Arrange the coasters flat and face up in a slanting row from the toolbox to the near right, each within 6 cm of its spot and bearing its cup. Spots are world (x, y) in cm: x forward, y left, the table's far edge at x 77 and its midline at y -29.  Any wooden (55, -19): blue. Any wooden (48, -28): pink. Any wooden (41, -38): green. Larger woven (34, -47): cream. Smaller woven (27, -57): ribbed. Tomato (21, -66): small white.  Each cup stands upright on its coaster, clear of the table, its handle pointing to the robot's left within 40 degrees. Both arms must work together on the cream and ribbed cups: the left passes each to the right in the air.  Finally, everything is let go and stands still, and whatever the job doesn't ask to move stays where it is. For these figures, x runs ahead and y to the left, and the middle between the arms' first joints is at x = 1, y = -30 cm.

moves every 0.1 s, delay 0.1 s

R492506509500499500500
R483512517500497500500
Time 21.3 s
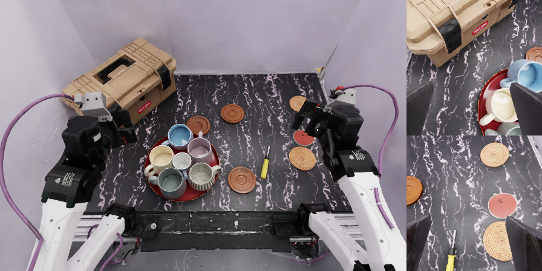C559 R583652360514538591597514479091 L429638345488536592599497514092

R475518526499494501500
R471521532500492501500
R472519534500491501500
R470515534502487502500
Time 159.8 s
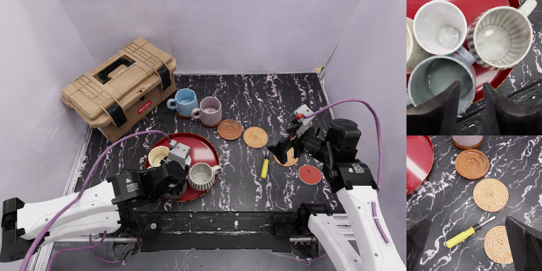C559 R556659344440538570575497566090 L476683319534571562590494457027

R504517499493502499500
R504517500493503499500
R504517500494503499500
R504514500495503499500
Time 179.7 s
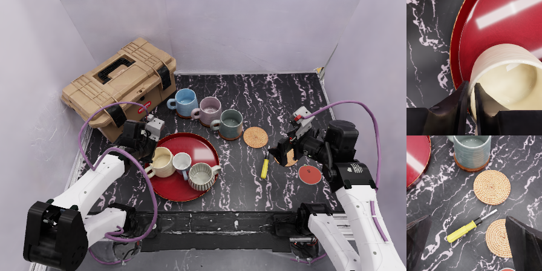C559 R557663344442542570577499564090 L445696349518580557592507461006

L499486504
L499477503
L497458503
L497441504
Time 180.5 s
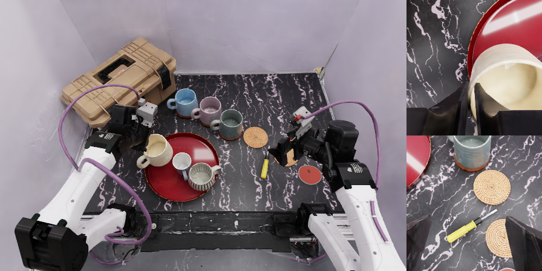C559 R557663344442542570577499564090 L442670352515577562594510466006

L500477491496504500495
L502489492496504500495
L504495495497504499495
L505495499498504499495
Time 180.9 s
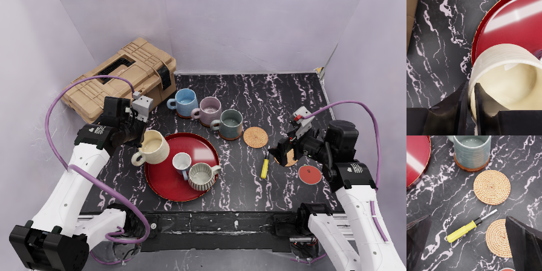C559 R557663344442542570577499564090 L441668350513579559594509466006

L505492502500504498495
L506492503501504498495
L505492504501504498495
L505494503501503498495
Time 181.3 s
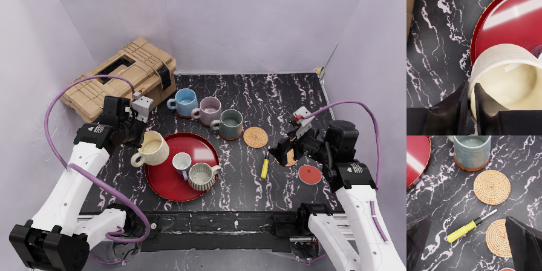C559 R557663344442542570577499564090 L441667350515579559593509465006

L503498501
L502500500
hold
hold
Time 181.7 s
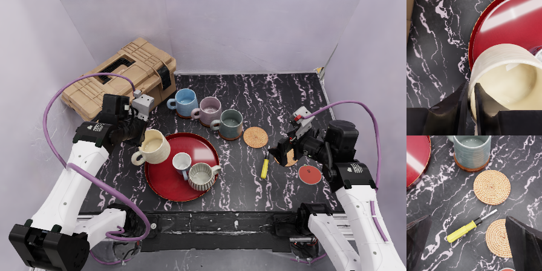C559 R557663344442542570577499564090 L442666350517579559593508463006

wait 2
L506492502500502501495
L513484505500503500495
R496499500 L527482510500506500495
R493498501501499501500 L537484514501508500495
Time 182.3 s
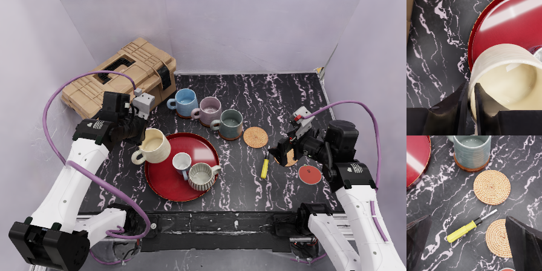C559 R557663344442542570577499564090 L447662352520579558590508458006

R490497502 L543490514500508500495
R492498503 L530496509500503501495
R488497504501500501500 L528496511501502501495
R485496506502500501500 L530496514502501500495
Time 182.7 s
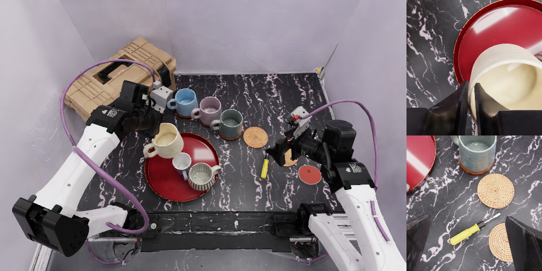C559 R554662344439541568575500567090 L458661355526580554586507449006

R481494507502499502500 L538494519503503500495
R485495507502500502500 L533495517503502499495
R483493509504499504500 L534495518504502499495
R477490509506497505500 L535493519504501498495
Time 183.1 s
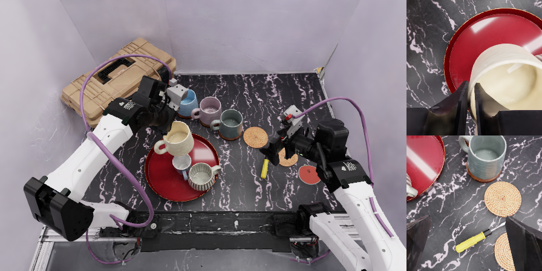C559 R549661344436539566572500569090 L467662358528581551582507443006

R470488509508494507500 L543492522505503498495
R475492508506496506500 L537493519505502498495
R476493509506496507500 L537494519504501498495
R475492510506495507500 L537494519504501498495
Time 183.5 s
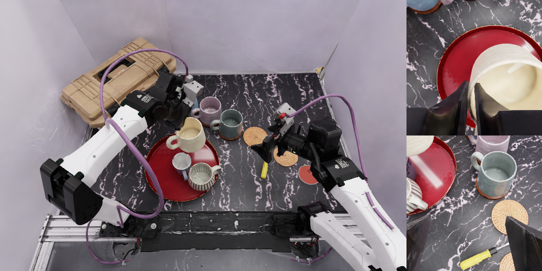C559 R540658346429532563566500575090 L479662362532581549578507438006

R469492510507493508500 L543492521504502498495
R474492508506494507500 L535495516504501498495
R476493509506496506500 L534495514504500498495
R480494510505497505500 L530493514504499498495
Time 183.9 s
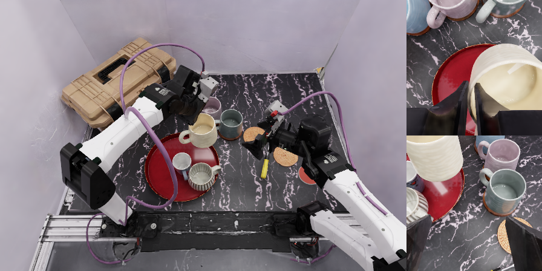C559 R532656349423524559561500580090 L491663367535581548574507434006

R480496510504498505500 L531491515504499498495
R484498509502499504500 L528492514503499499495
R487498508502500503500 L522495509502498499495
R489497507502501503500 L517495507502497500495
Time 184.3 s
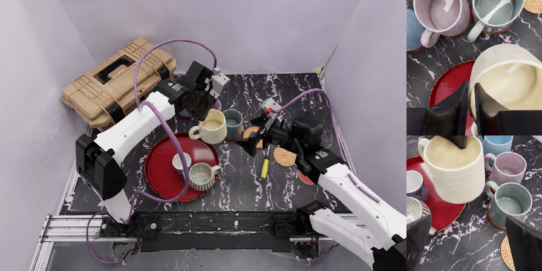C559 R527656351420521556557501582090 L500662372537579548573507432006

R491498507502501502500 L513495504502497500495
R492497507502502502500 L511495503502497500495
R493497507 L510495503502497500495
R493497507 L509496503501497500495
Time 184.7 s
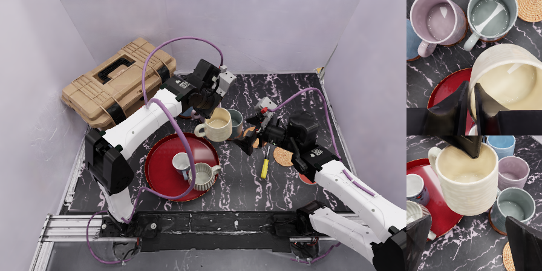C559 R524656352420521556557501582090 L503661373538579548572507431006

R493496507 L509496503501496500495
R494495507 L508496502501496500495
R496494506 L505496500501496500495
R497492505502502501500 L503496499501497500495
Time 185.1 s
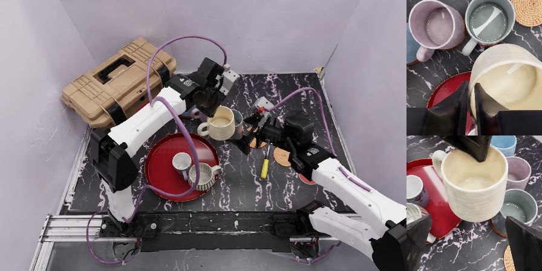C559 R523658353420521556557501582090 L505661374538579548572507431006

R498491504502502501500 L501495500502497500495
R498491504502502501500 L501495500502497500495
R498492503 L501495500502497500495
R498494503 L501495500502497500495
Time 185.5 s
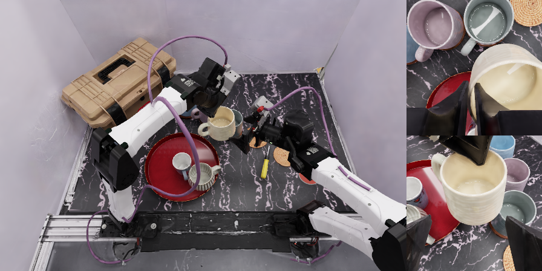C559 R523656353420520556558500582090 L505661374537580548573507432006

R499496502 L501495500502497500495
R500498502 L501496500
L500497500
L499498501
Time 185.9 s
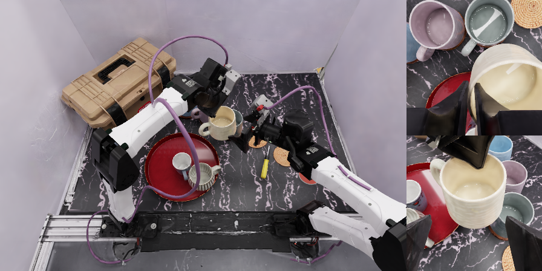C559 R523655354421520558559500581090 L506661373536579550574508433006

L499498501
hold
hold
R497500501501503500500
R495500503501506499500
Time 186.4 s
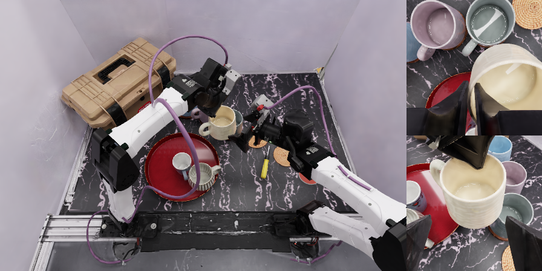C559 R523655354421519558559500581090 L506661374536579550574508434006

R490500508502508498500
R488501513501510498500
R488500518501509499500
R490499519501507499500
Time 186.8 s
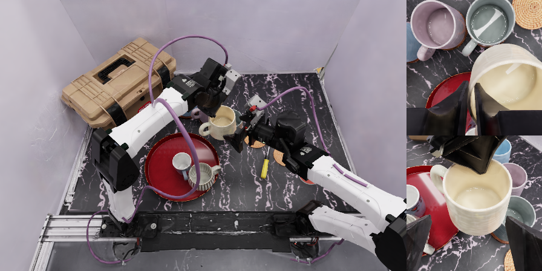C559 R517656355424521562563498578090 L506661374536579550574508434006

R492498517502505500500
R494496513502504501500
R494497509
R494496508
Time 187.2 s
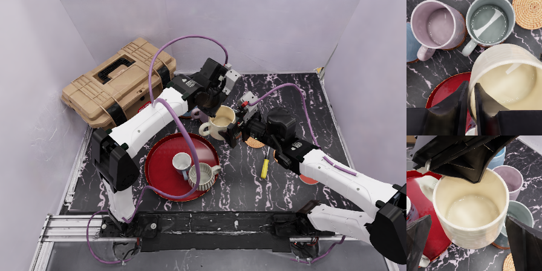C559 R515657360427521565566498575090 L506661374536579550574508434006

R494496508
R493497508
R493498507
R495498505
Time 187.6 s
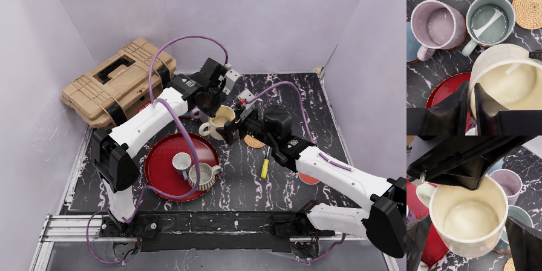C559 R513656362427521566567498575090 L506661374535579550574509434006

R497498502
R498497501
R498497500
R498497500
R498497500
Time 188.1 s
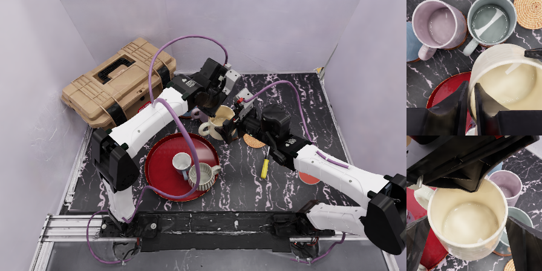C559 R513657363428521566567498574091 L505661374535579550575509434006

R499497500
R499497500501499500460
R499497500501499500460
R499497500501499500460
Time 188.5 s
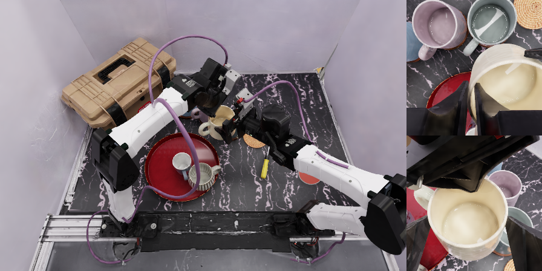C559 R513656363428521566567498574090 L505661374535579551575509434006

R499498500501499500460
R499498500501499500460
R499498500
R500498501
R500498501
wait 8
L501500499500500499522
L501501499499500499522
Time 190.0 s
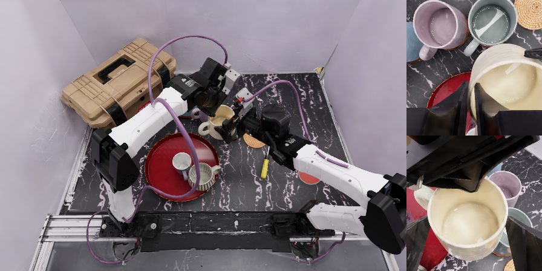C559 R512656363428521566567497574090 L505660374535579551575509434007

L500501499499500499520
R500495500 L497506499
R500491501502501503490 L495512499497499504500
R500490501503501503490 L494513499497499505500
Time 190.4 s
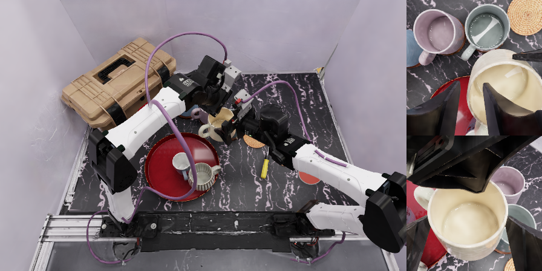C559 R512659362427524565566498575090 L507657374540576552574507433027

R500490501503501503490 L494513500497499505500
R500491501503501503490 L495513500497499505500
R500491501502501503490 L495512499498499504500
R501493501502501502490 L497501499498499503500
R501495500 L498490499499499503500
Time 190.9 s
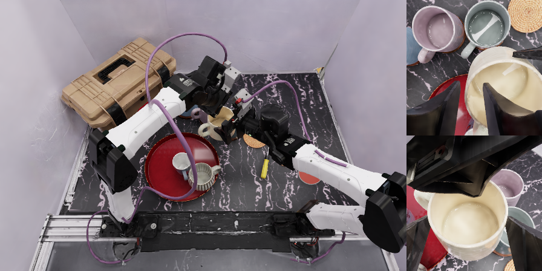C559 R512657363427521565566497575090 L506658373538577551574507433027

R501496500 L498475498
R501497499 L499463497
R514500503 L497465494
R525503506 L496473492498500503500
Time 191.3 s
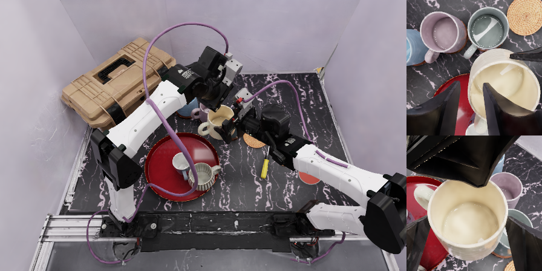C559 R512656363427520565566497575090 L507646375539575553574508434027

R538505510499501500490 L492489489496500504500
R545509510498501499490 L490499490496500504500
R543513507496499498490 L489503490496500503500
R526516500496496497490 L492502493498500502500
